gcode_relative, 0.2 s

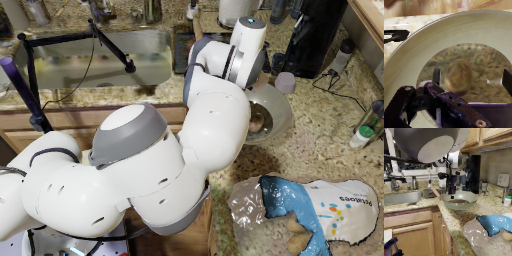R 558 228 110, -5 6 -100, 30 95 4, 79. Camera 251 -358 863, 17 57 -80, 96 -29 0

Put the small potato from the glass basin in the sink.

G91 G1 X3.0 Y-7.1 Z-4.1 A-1.2 B0.1 C-0.1 S79.1
